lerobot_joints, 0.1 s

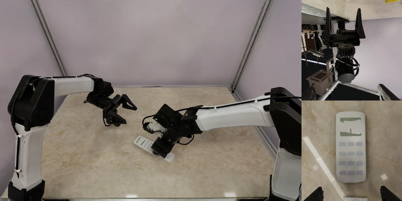R joints 58 107 71 -28 0 0, 229 -28 58, 23 37 -90, 85 -53 0, 76. L joints -22 122 94 -70 80 -81, 296 100 181, -40 -90 -18, 92 -40 0, 80. Camera -166 7 644, 77 0 -64, 0 -100 -1
{"right_j1.pos": 58.1, "right_j2.pos": 107.0, "right_j3.pos": 70.8, "right_j4.pos": -27.9, "right_j5.pos": 0.4, "right_j6.pos": 0.1, "right_grip.pos": 84, "left_j1.pos": -22.0, "left_j2.pos": 121.5, "left_j3.pos": 93.8, "left_j4.pos": -70.5, "left_j5.pos": 79.6, "left_j6.pos": -81.5, "left_grip.pos": 89}

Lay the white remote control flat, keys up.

{"right_j1.pos": 58.1, "right_j2.pos": 104.0, "right_j3.pos": 70.0, "right_j4.pos": -28.6, "right_j5.pos": 0.3, "right_j6.pos": 0.1, "right_grip.pos": 85, "left_j1.pos": -22.0, "left_j2.pos": 121.5, "left_j3.pos": 93.8, "left_j4.pos": -70.5, "left_j5.pos": 79.6, "left_j6.pos": -81.5, "left_grip.pos": 90}
